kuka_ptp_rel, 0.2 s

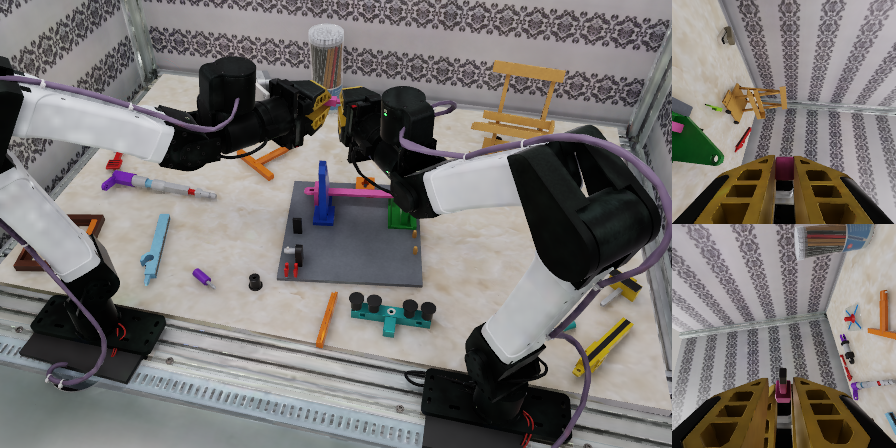R joints 43 79 37 39 4 97, 324 -16 255, 78 63 -4, -12 8 -99, 16. L joints -43 76 42 26 -10 -92, 321 17 257, 81 -57 -14, 12 -7 99, 11. Camera -433 -181 755, 69 17 -70, 23 -97 -1

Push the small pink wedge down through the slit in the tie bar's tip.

R: PTP_REL {A1 0.24, A2 -2.16, A3 -1.58, A4 -0.60, A5 0.22, A6 0.01}
R: GRIP(15.5)
L: GRIP(0.0)
